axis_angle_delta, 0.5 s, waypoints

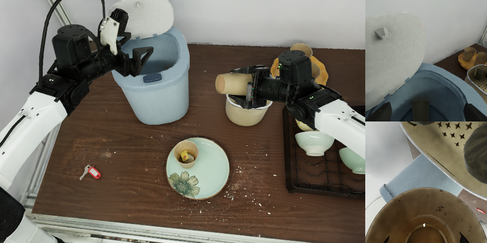R 458 -72 204, 46 78 -43, -73 5 -69, 65. L 501 180 321, 75 -60 -29, -62 -78 0, 81. Camera -2 7 862, 46 8 -89, 4 -100 -7

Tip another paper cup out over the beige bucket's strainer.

right position: -0.3 0.3 1.6; rotation: -0.21 -0.81 0.55 9.2; gripper: 6.2
left position: -0.9 -0.6 1.1; rotation: -0.38 -0.78 0.51 1.9; gripper: 8.1
